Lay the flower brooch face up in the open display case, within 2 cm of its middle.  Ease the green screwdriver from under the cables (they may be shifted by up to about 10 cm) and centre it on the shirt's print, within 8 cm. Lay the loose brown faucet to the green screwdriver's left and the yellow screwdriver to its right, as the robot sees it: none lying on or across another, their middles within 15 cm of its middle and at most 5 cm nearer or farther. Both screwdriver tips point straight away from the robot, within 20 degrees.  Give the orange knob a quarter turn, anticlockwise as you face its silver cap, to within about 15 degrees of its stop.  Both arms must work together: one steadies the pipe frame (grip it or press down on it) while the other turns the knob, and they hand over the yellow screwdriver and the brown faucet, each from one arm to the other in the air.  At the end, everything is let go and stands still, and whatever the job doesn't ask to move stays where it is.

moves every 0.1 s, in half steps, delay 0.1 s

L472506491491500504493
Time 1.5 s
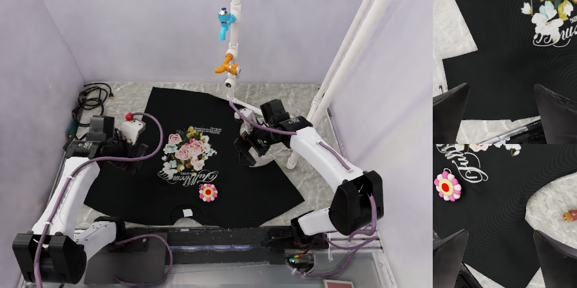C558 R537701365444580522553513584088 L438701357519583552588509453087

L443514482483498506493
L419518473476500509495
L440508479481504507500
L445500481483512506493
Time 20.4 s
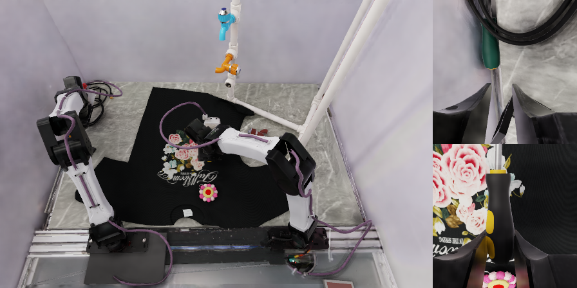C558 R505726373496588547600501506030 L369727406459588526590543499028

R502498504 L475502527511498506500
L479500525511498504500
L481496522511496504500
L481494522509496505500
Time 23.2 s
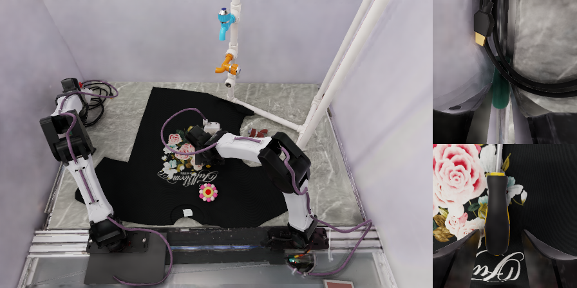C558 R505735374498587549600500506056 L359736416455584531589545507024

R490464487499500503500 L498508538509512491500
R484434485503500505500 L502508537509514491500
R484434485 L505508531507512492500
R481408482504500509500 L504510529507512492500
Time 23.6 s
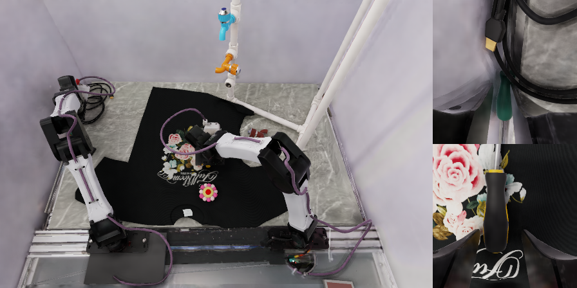C558 R505734373499588548600498506056 L357736421457583536590543507024

R481384482508502512500 L503510530507512492500
R482362480509504515500 L501512535510512493500
R511368490512508512500 L501514535510512493500
R547390496511514504500 L500516533510510493500
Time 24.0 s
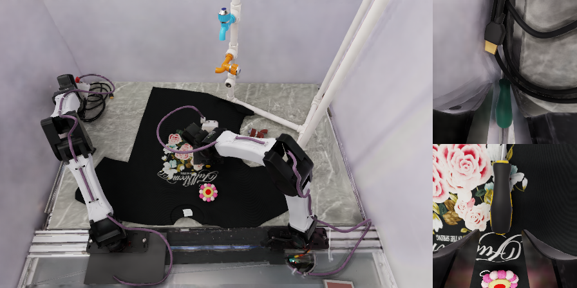C558 R504726371498588548600499507056 L357736424460583539591541507024

R576416502508516498500 L498516534512510492500
R591444511507518497500 L498520534512510492500
R602462521508518498500 L499524531512510492500
R595470524511516499500 L499526531511510495500
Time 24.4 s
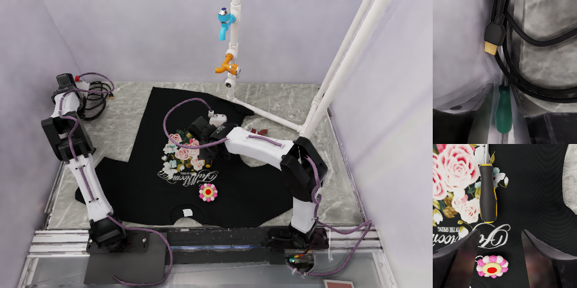C558 R512718371501586550600498501056 L357736426462583541592539506023

R587468530514512502500 L498528529511510495494
R577464537518510505500 L496530530511510495494
R568462541519508507500 L497532528510510493500
R568460543520508506500 L501524522508508494500
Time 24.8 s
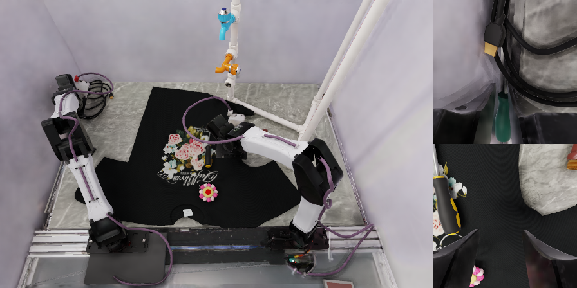C558 R528719374509586550600495491056 L357737428463582544592538507017

R572462546520508506500 L502522519506508495500
R568464543520506506500 L503520516505508496500
R571464544522506505500 L502522514505508497495
R571462544522506505500 L501524513504506498495
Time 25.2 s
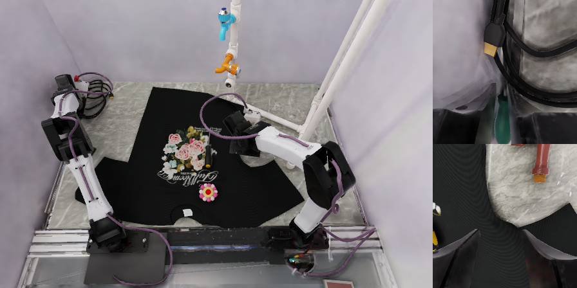C558 R541720379512584553599495484056 L356738428464582545593537507016

R564462543522504505500 L502524510503506497500
R556472545520504506500 L506520504500506496500
R542480542519500507500 L505514502501506497500
R529488539518498505500 L505514502501506497500
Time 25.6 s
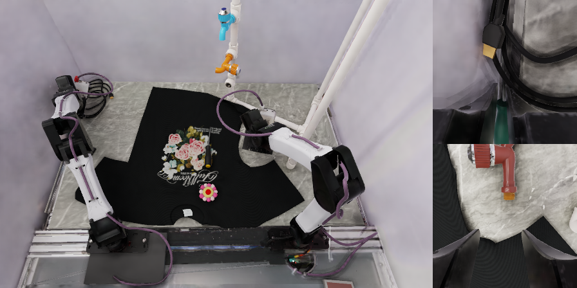C558 R553720383517581556597495478056 L356739429464581546593537507012

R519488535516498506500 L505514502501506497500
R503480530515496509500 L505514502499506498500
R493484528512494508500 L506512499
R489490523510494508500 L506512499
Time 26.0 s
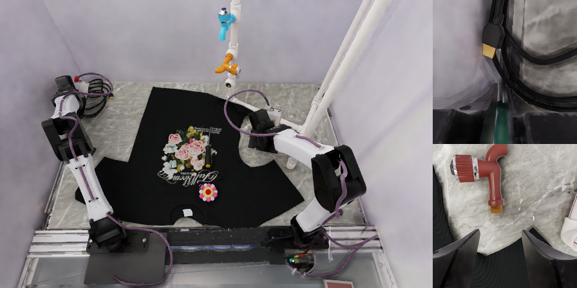C558 R558722386518579558597495476056 L356739430465581547593537506011

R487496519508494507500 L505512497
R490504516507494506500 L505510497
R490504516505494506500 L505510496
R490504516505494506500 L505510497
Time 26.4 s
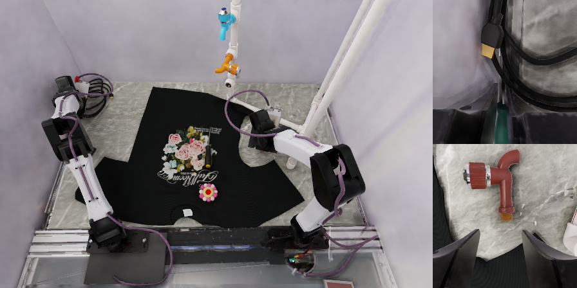C558 R558724388517579559597496476056 L356740430465580548593537505011

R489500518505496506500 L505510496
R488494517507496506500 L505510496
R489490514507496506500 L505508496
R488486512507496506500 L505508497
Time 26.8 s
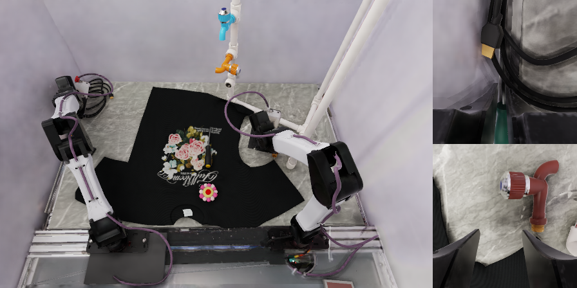C558 R558726389517579559597496476056 L356740430465580548593537505011

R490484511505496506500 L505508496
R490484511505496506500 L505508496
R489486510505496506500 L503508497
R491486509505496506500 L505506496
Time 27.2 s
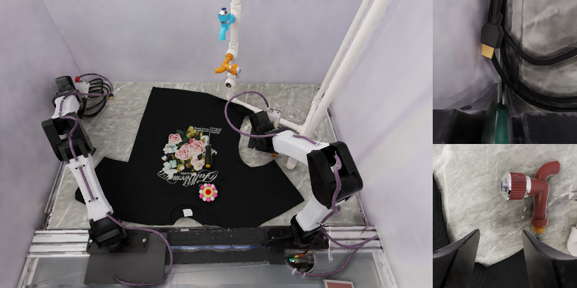C558 R558726389517579560597497477056 L356740430465580548593537505010

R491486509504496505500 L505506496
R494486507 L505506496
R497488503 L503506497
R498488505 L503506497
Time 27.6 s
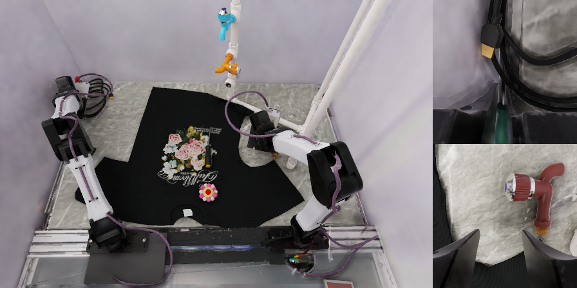C558 R557726389514579560598499478056 L356740430465580548593537505010

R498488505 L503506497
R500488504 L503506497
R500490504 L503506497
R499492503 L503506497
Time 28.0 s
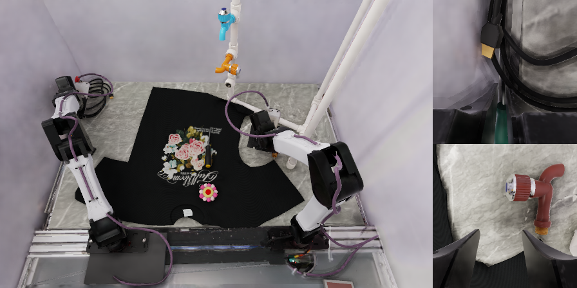C558 R557725390514578561598499479056 L356740430465580548593537505010

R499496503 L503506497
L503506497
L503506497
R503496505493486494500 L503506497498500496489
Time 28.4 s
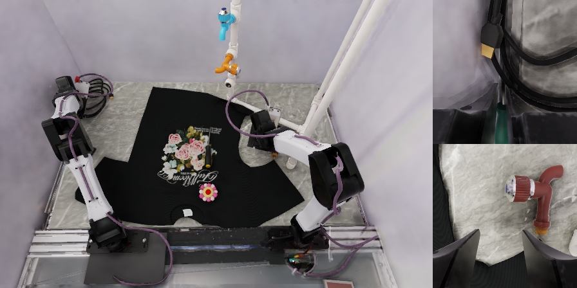C558 R557725390514578561598500479056 L356740430465580548593537505010

R504492509487472491500 L500504496498500496489
R507492510480460485500 L498502496497498499495
R510502502472452482500 L501502497497500499495
R509518491466450478500 L503474483498500501495
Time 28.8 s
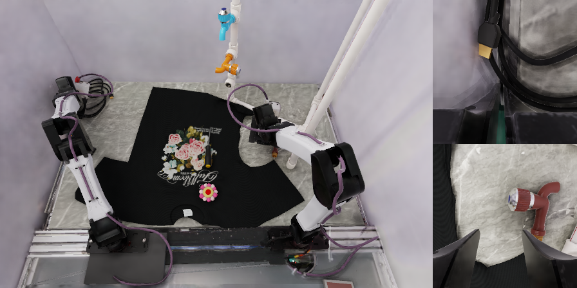C558 R558719394509578562599498489056 L356740430466581548593536505005

R510530484461448478500 L505448469
R508536479465458481500 L506444466
R507534477466460483500 L504418456492498502495
R508530479468462484500 L498392453487496506495
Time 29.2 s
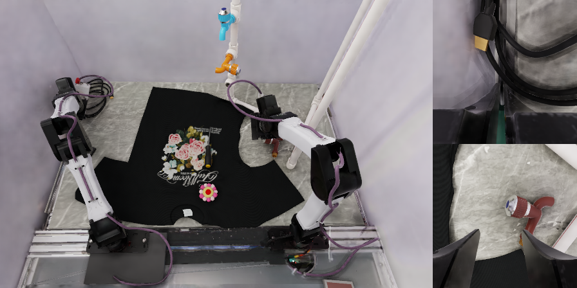C558 R559718396503583556599490510056 L357740428467582547593536504005

R508526483469464486500 L494372454486496509495
R510526484468460484500 L495356443483496510495
R507528481472470487500 L493358461491498513495
R507528481469464486500 L493350452491500513495
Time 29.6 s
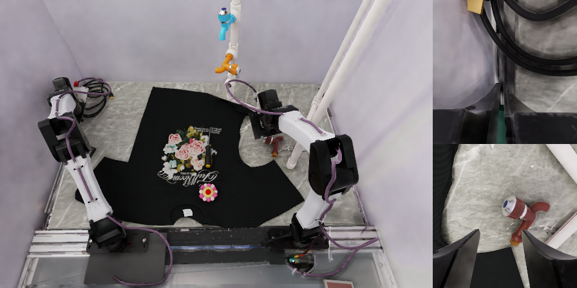C558 R559717397499587550595485526056 L358739419469589534595532501005

R505530478473474488500 L489358472499500516495
R505530478476480491500 L484362483506500517495
R508528479473474488500 L482352480505500520495
R506530480475478489500 L476354491510500522495
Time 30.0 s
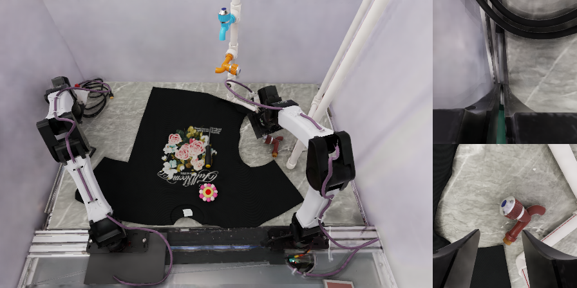C558 R560717397498589545591483538056 L361737412474593524596528496005

R505528482479484492500 L476356500515500522495
R505532478482490495500 L471360513520500524495
R508528479476480491500 L472350497514500525495
R507528481477482493500 L473352499515500524495
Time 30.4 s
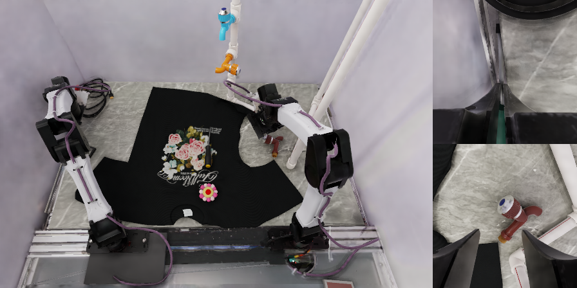C558 R561716398498591541587481546056 L362735408475595520596527494005

R505528482478486495500 L473354504517500523495
R503530479480492496500 L472360511520500524495
R505528478474482492500 L479340507521500521495
R503528483477484493500 L478344510521500521495
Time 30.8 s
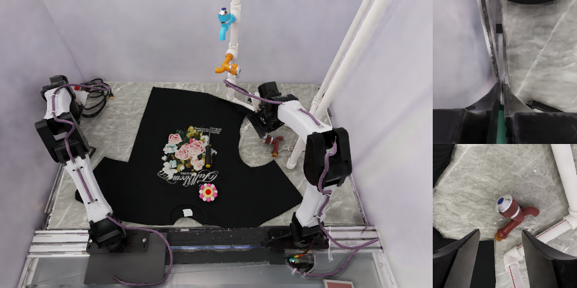C558 R561716398497592538584481552056 L362732406475595517596527493005

R503528483480486494500 L477348513523500520495
R504532476480492496500 L476362515523500522495
R507528477474482492500 L484346508521500521495
R506528480477484493500 L484350508521500521495
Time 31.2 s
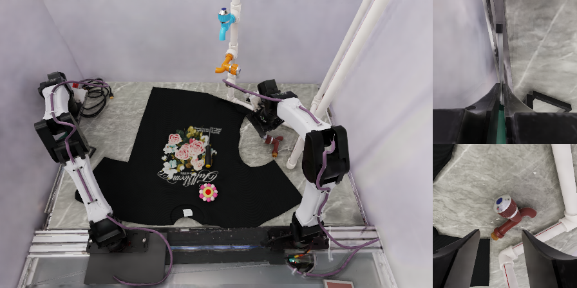C558 R561715399497593535580481557056 L362728405475596516596526492005

R504528480478486495500 L482352513523500522495
R505530478477482493500 L507354510525498521495
R506528480472476491500 L534354506524498520495
R505526482474480492500 L530358508524498520495
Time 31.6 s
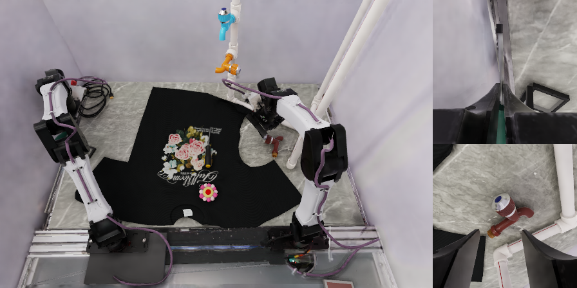C558 R562715399497595532575481563056 L363724405475596516596526493005

R507526481472476491500 L546358509524500518495
R508528474471474489505 L556376512525498517495
R509526476468470488505 L572396502524496513495
R510526478467468486500 L581404500525494511495
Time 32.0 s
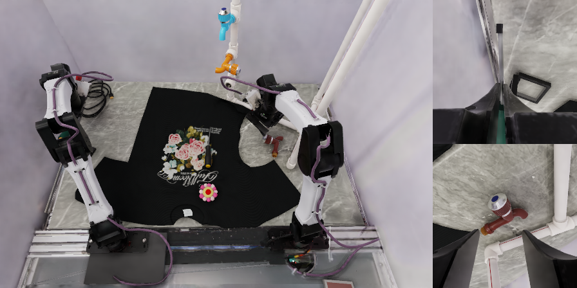C558 R562714401498596528567481572059 L372717404476596517596526491005

R508528474468474488500 L555400514529494515495
R510528473468474488500 L552396522534492515495
R511526471468472488500 L552398522535492514495
R512524473465470487500 L566400514535492513495
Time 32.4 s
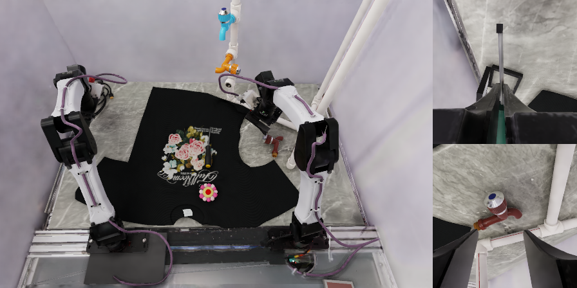C558 R563713402500598521556482581060 L385717402479596516597523491005

R510526473469476490500 L551400516535494514495
R511526471468474488500 L555398519537494514495
R513528470465472487500 L558402520537492514495
R513526472465470486500 L567406515536490512495
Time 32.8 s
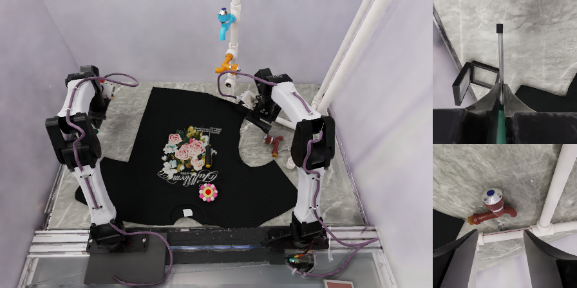C558 R564712403501599516545485588060 L397715401480596518597522492005

R512528473468476488500 L554408517535492513495
R514538467468476488500 L557410518535492510495
R514546467467478486500 L557412518537490509495
R513552472469476486500 L566414514537490509495
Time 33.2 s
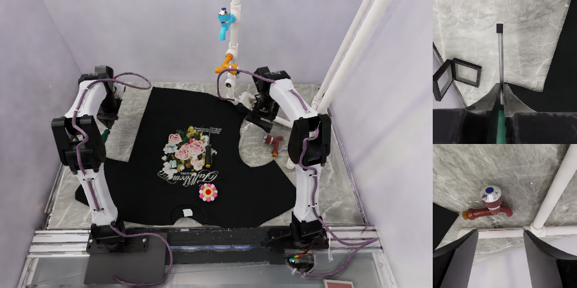C558 R564713404503599510534489593060 L409714400481596520598520493005

R512550474473480488500 L554416517535492510495
R513556472475486489500 L559416519537492509495
R513558472479492492500 L559420519538490507495
R511570471479496492500 L568426513538490507495
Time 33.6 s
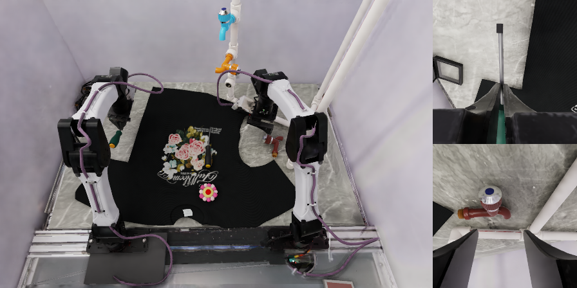C558 R565716405505600507526492596060 L420714398482596522598520494005

R510570469480498494500 L554424517536492507495
R507558472481498493500 L558426520538492507495
R506546475484500494500 L558428521539490504495
R506538475484500494500 L568432519539490504495
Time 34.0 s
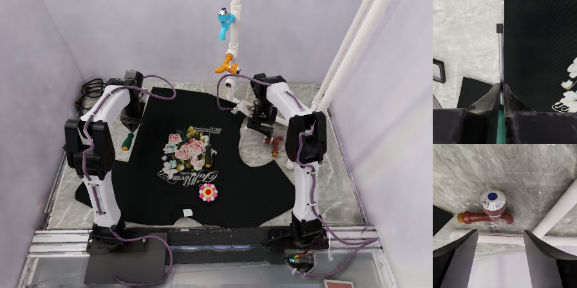C558 R565720404506600505525494597060 L432715397483596524598519495005

R508538474482500495500 L558430520538492502495
R509538472482500495500 L561432522538492502495
R508536470482500495500 L561434522540490501495
R506534471482500495500 L570438523539488499495
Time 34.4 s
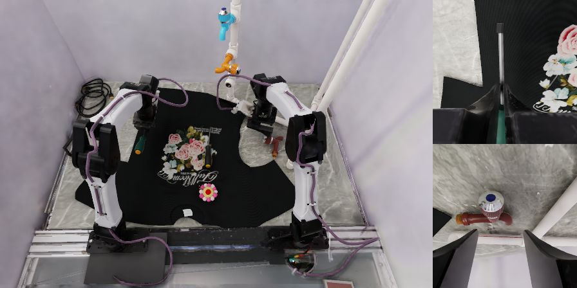C558 R565721404506600504525494597060 L443716395483595525598518496005

R506522480488500497500 L559436523539490499495
R505508487492500497500 L562436524539490498495
R504498489 L563442526539490498495
R501494493 L573446524539490498495
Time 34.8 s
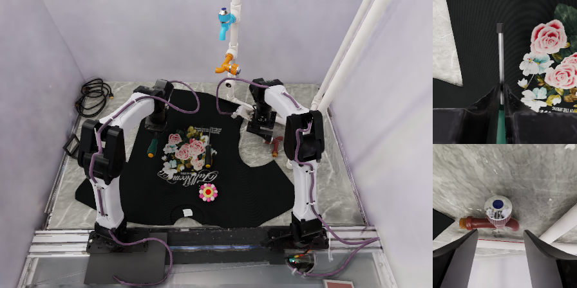C558 R566725402508600499525499597060 L454718394484595528599517498005

R501496497 L563446526537492498495
R502496499 L566454524536492497495
R501496502 L565460527534490497495
R499496503 L575466525534488497495
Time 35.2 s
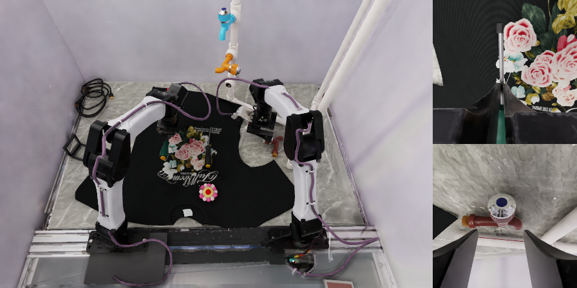C558 R566725401508600497525501597060 L465718392486593533599515499005

R499496503 L565466525531490496495
R499496503 L560476530531492496495
R499496503 L548476537533490496495
R499496503 L544480539533490496495
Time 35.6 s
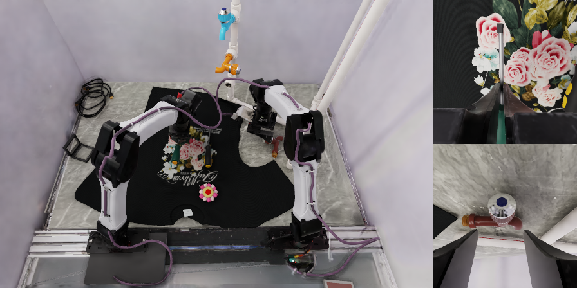C558 R566725401509600497525501597060 L475722390487593535599514500005

R499496503 L540482534531492496495
R499496503 L534478531528494498495
R499496503 L520474535528494498495
R499496503 L511472539528494498495
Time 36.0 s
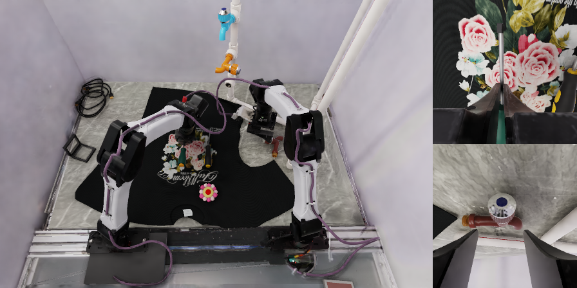C558 R566725401509600497525501597060 L480726390487592536599513501005

R499496503 L507472539528494498495
R499498503 L505474535526494499495
R499498503 L506474537526494499495
R499498503 L506472537526496499495
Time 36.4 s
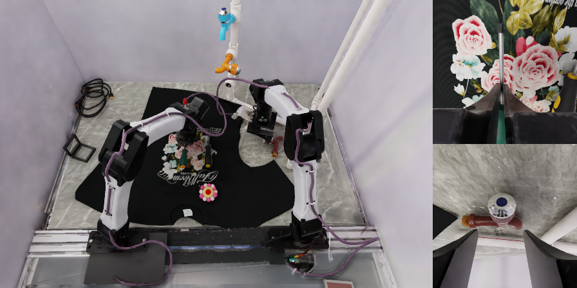C558 R566725401509600497525501597060 L481729390487592537599513502005

R499498503 L506470537526496499495
L506464537526496499495
L506458537526496499495
L506456537526496499495
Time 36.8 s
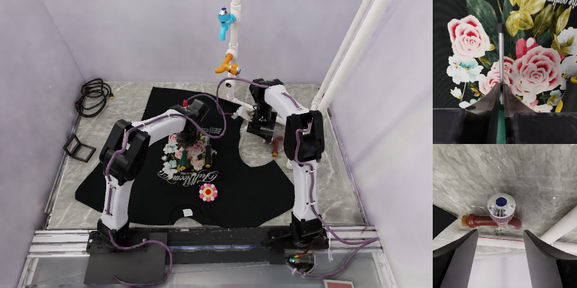C558 R566725401508600497525500597060 L481731390487592537599513503005

L505454535526496499495
L504454533524496500495
L504454533524496500495
L504454531524496500495
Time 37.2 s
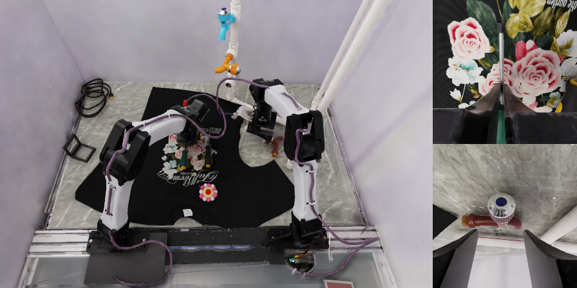C558 R566725401508600497525500597060 L481731391487591538599513503005

L505456526520498500495
L505460520516498497495
L504464514512500497495
L504472509507500497495
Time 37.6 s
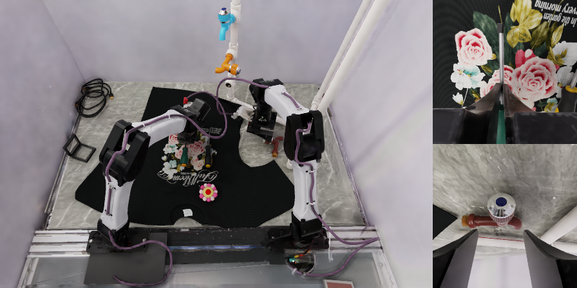C558 R566725401508600497525500597060 L481729394485588545599514505005

L502486504
hold
L502504499
L502504499
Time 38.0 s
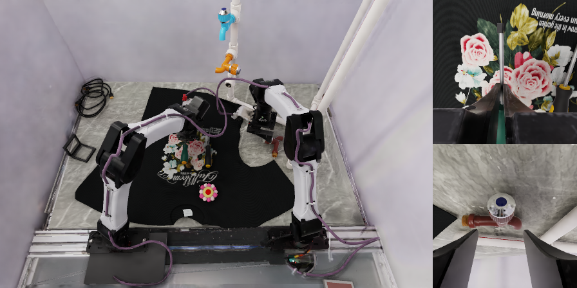C558 R566725401508600497525500597060 L481726395486587548599513506005

L502504499
L502504499
L502504499
L502504499
L501506497
L500508496
L497510495
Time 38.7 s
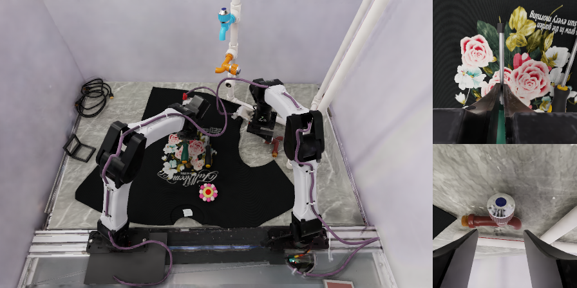C558 R566725401508600498525500597060 L481725395486587548599512506005

L497510495
R504522500 L500526496
R508544503501502502500 L501546497
R511566499 L501556497
R511580495498504501500 L501568497
R508570498 L499564494
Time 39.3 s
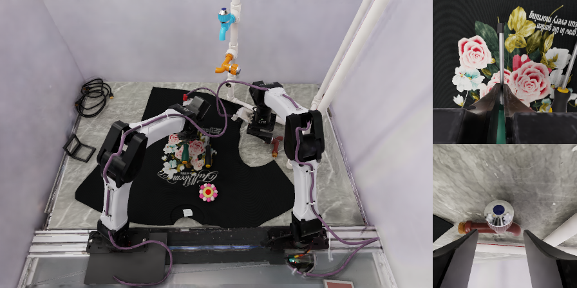C558 R567729401508600499525499597060 L482727396486587548599512506005

R504560500 L500554496
R502550499 L501540497
R501548493 L502534499
R503542488493500499460 L501530497497500499526
